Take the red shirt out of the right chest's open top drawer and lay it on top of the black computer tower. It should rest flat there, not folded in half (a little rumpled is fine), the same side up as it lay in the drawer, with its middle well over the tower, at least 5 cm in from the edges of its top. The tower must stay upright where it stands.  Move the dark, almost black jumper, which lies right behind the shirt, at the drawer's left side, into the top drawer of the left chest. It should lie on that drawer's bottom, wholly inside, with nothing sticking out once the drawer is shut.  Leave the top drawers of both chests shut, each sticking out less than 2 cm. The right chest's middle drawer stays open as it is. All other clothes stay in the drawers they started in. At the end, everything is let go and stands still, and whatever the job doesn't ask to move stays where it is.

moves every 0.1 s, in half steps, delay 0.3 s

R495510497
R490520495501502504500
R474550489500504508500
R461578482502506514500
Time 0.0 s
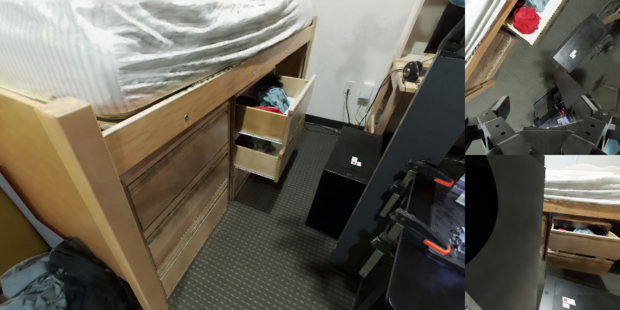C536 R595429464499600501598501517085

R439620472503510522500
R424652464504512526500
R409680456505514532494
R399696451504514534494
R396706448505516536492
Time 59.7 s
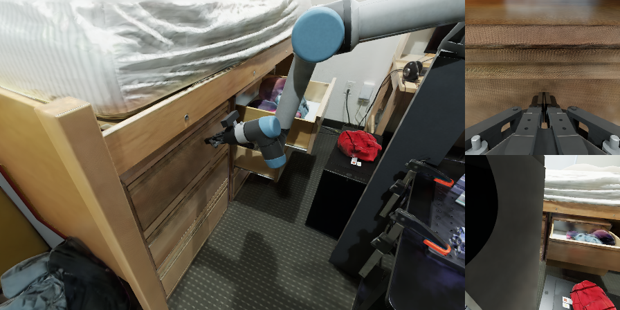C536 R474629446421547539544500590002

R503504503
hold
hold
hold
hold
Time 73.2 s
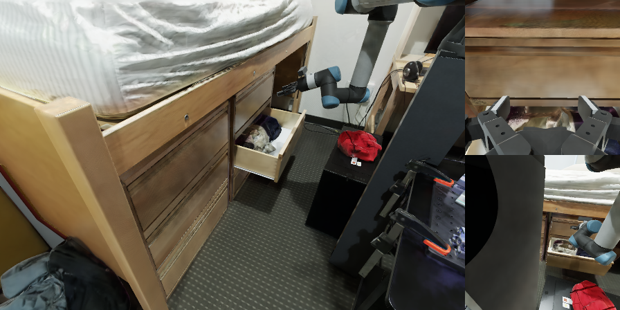C536 R564617556421548539544500590085

hold
hold
hold
hold
hold
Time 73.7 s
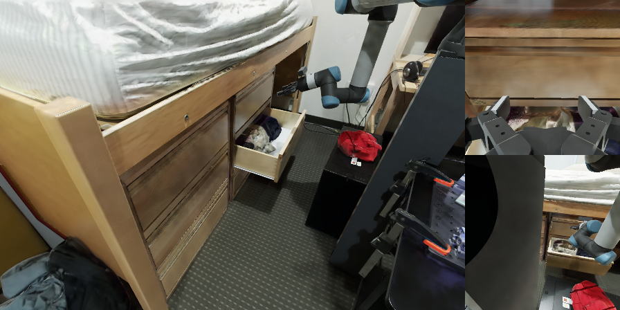C536 R564617556421547539544500590085

hold
hold
hold
hold
hold
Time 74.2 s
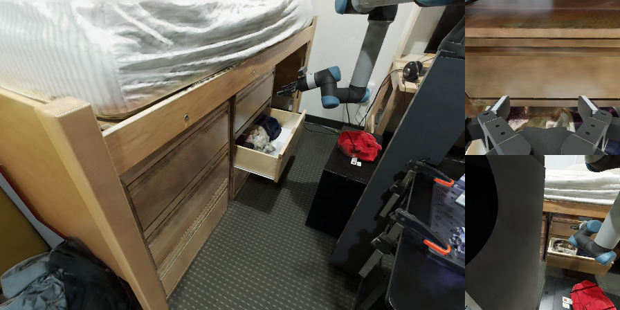C536 R564617556421547539544500590085

done
